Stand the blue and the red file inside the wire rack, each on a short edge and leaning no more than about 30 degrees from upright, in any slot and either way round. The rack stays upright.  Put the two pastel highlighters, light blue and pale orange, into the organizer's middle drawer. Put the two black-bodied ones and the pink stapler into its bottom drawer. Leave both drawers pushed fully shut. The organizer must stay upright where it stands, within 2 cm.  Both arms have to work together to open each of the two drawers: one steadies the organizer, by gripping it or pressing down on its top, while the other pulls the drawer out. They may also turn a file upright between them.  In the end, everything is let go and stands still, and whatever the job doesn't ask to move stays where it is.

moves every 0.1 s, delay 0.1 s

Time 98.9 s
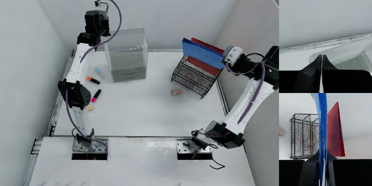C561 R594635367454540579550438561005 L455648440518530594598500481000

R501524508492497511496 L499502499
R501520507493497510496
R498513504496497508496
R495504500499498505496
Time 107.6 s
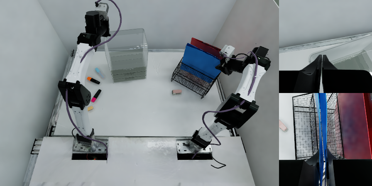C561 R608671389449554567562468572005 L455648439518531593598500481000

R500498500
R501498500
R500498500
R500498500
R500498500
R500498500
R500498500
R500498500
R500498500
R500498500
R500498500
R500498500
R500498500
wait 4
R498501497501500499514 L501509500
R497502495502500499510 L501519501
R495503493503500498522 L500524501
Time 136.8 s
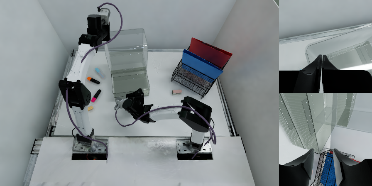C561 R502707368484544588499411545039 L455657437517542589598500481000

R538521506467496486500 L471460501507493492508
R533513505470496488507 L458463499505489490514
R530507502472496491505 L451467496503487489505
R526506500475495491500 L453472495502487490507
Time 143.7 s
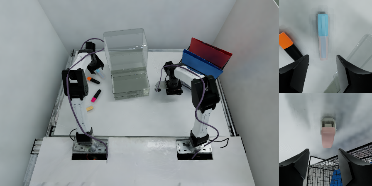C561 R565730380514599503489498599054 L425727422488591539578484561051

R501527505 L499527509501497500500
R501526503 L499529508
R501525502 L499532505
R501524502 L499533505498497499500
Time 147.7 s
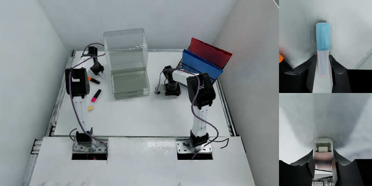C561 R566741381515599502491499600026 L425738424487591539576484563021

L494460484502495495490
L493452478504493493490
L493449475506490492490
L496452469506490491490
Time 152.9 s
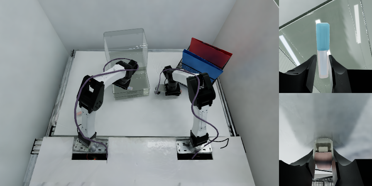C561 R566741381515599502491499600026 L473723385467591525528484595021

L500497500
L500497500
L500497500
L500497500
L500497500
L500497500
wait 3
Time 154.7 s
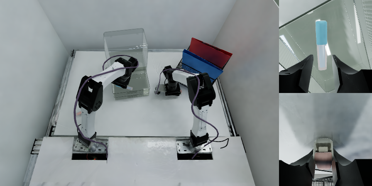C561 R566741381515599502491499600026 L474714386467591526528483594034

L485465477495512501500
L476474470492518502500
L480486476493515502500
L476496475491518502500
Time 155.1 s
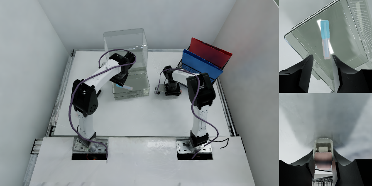C561 R566741381515599502491499600026 L467702380468591527538486591034

L476504475490521502500
L482508479490519502500
L480504483492521501506
L481502486493524500506
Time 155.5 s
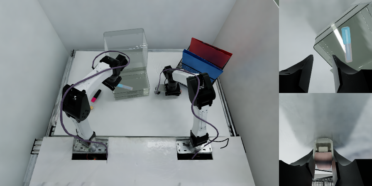C561 R566741381515599502491499600026 L458702372468592524552496585036

L474507481491527501506
L471506482491529501500
L474505487491530500500
L476506489491532500500
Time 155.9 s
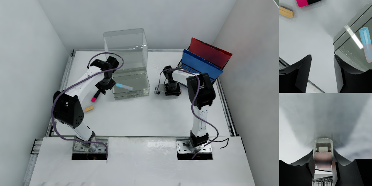C561 R566741381515599502491499600026 L446703365469593522569506572042

L478507491491532500500
L479508491491533500500
L480507492492533499505
L482506493492533498505
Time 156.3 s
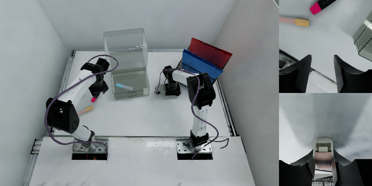C561 R566741381515599502491499600026 L437703359472594520585515550043

L483507494493533498505
L485507496493533498500
L487508497493533498500
L488507498493533498500
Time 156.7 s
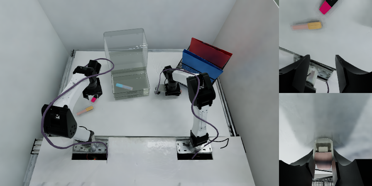C561 R566741381515599502491499600026 L429704355476595518595519524047

L489507499494533497500
L489508499494533497500
L490508499495533497505
L491509500495533497505
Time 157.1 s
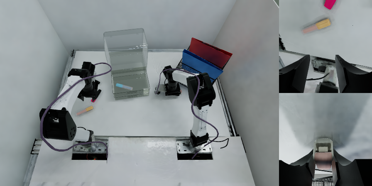C561 R566741381515599502491499600026 L423705351480597516598521496049

L492509501495533497505
L492509503495533497500
L493510504495533497500
L494511504496533497500
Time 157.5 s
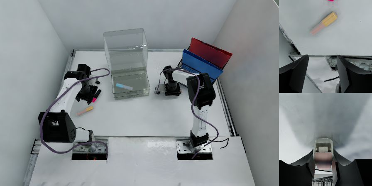C561 R566741381515599502491499600026 L417706349483598514593520468053

L495511504496533497500
L495511505496533497500
L495511506496533497500
L495512506495532497500
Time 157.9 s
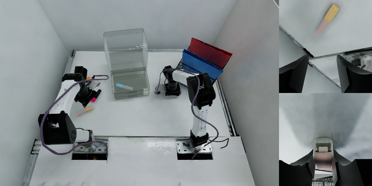C561 R566741381515599502491499600026 L413708347486598511580518443053

L496514506495532497500
L497514506495532497500
L499520507496529496500
L500524507496526496500
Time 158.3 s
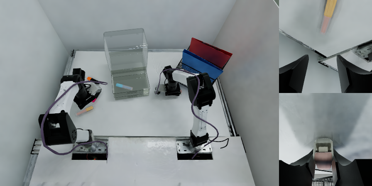C561 R566741381515599502491499600026 L410710345487599507561513422053

L502521509499519495500
L504521511500513495500
L506520513502508495500
L507522512502505495500
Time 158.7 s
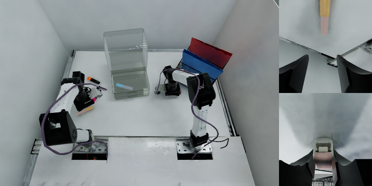C561 R566741381515599502491499600026 L408714345488599506550511414053

L507522510501504495500
L507520510501503495500
L507520510501503495500
L507520510500503495500
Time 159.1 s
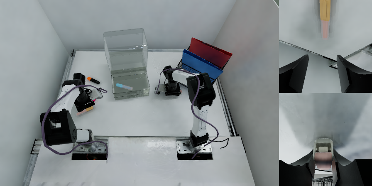C561 R566741381515599502491499600026 L408718345488599507548512413053

L507520509500502494500
L507518509500502494500
L507515508500502494500
L508512508500502495500
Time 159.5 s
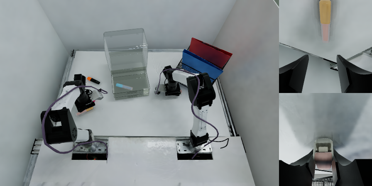C561 R566741381515599502491499600026 L408720346488599507547512412053

L508511507500501495500
L508511506500501495500
L508511506500501495500
L508510505499501495500
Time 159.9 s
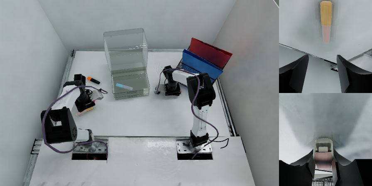C561 R566741381515599502491499600026 L409722346489599507547511412053

L506506504500501496500
L504502503
L502499502
hold
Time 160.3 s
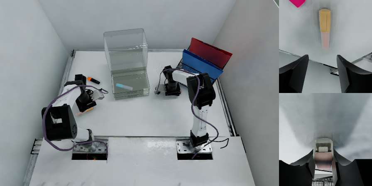C561 R566741381515599502491499600026 L410723347493600507547509412053

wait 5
L498510500
L497521500500498501500
L497530500
L496532501
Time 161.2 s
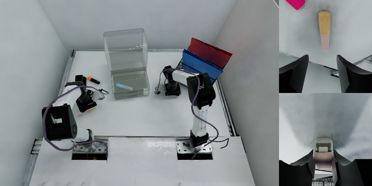C561 R566741381515599502491499600026 L410727347493600506546508412053

L496523503
L496518506502498501500
L496516505502498501500
L496516503
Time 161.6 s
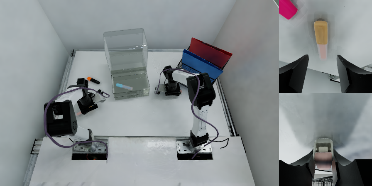C561 R566741381515599502491499600026 L410733347493600507546509412053

L496516501
L496514501
L496513501
L497511500
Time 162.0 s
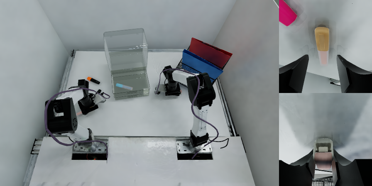C561 R566741381515599502491499600026 L410737348493600507547509412053

L497511499
L497511499
L497510498
L497508498
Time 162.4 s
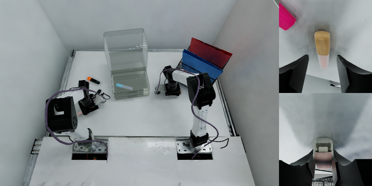C561 R566741381515599502491499600026 L410739348493600507547509412053

L497505499
L497504498
L497504497
L497504497
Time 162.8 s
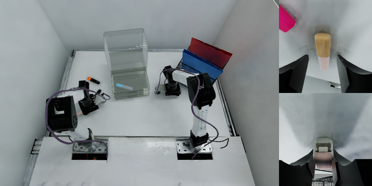C561 R566741381515599502491499600026 L410739348493599507547510412053

L498503498
L498502498
L498502498
L498502498500499501460
L498502498500499501460
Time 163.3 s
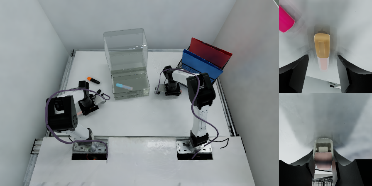C561 R566741381515599502491499600026 L410740348493600507547509412043

L498501499500499501467
L499500500500499501489
L499500500500499501489
L499500500500499501490
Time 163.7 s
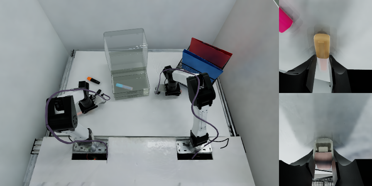C561 R566741381515599502491499600026 L410740348493600507547509412021

hold
hold
hold
L500499500
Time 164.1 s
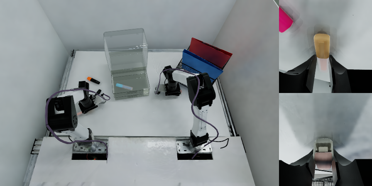C561 R566741381515599502491499600026 L410740348493600507548509413021

L500492501
L501484501500501499490
L508470507500504498490
L514457513502506496490
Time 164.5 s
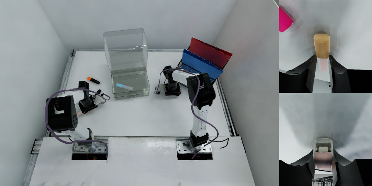C561 R566741381515599502491499600026 L410739347493600505548508413021

L527447524503512495490
L539445528504516492490
L551448527501521491490
L556451524499523491490
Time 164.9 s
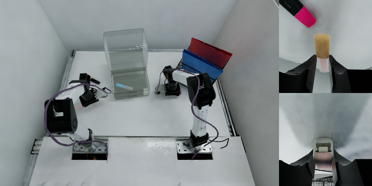C561 R566741381515599502491499600026 L417725357497599512538512408021

L554459518497522493490
L550467513495521495490
L545473508494519496490
L530481502494514497490
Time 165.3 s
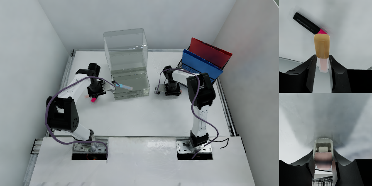C561 R566741381515599502491499600026 L431714365502599512520511403021

L531480503495513498490
L534480504495514498490
L544477509496516499490
L535481506497513498490
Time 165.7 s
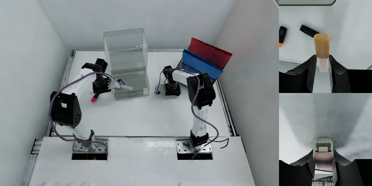C561 R566741381515599502491499600026 L441710369503600509508508401021

L533483505497512499490
L533485504496511499490
L542483509496513500490
L535486506497511499490
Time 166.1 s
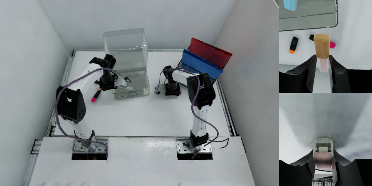C561 R566741381515599502491499600026 L451707373504600507498507400021

L534487504497511500490
L532488504498511500490
L541487510498513500490
L533489506499511500490
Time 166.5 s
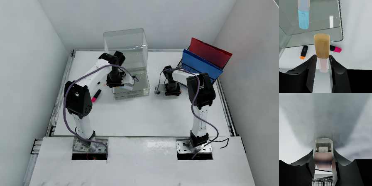C561 R566741381515599502491499600026 L461705378504600506489506401021

L533491505499512500490
L532492505499512501490
L540490511501515501490
L533492507501513501490
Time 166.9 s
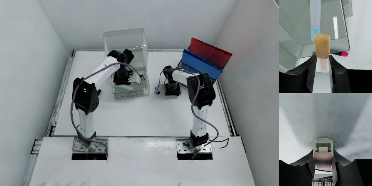C561 R566741381515599502491499600026 L472704382505600506480506402021

L532495504501514502490
L531495504501514503490
L538495509503516502490
L543503508503518502490
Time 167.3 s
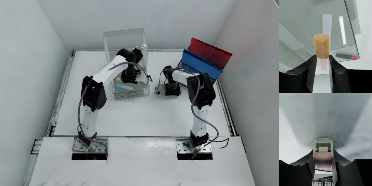C561 R566741381515599502491499600026 L483705386504600508469508405021

L541510504503518503490
L528507502502514503490
L520512501502511502490
L514513501503509501490
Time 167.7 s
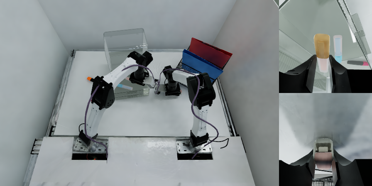C561 R566741381515599502491499600026 L493712387502600507457507410021

L512512502503507499490
L511515500502506499490
L512511500503505499490
L512511500502504499490
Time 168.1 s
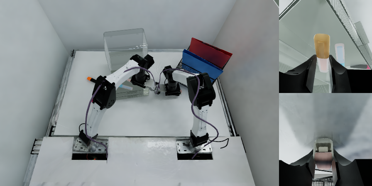C561 R566741381515599502491499600026 L494717387502600508455508411021

L511509499502504499490
L510505499502504499490
L508505497501503499490
L508504497501503499490
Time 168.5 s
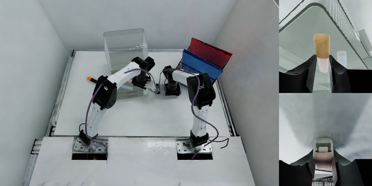C561 R566741381515599502491499600026 L495721387502600509454509412021

L508505497501503499490
L508506496500503499490
L508505496500503500490
L508502497500503500490
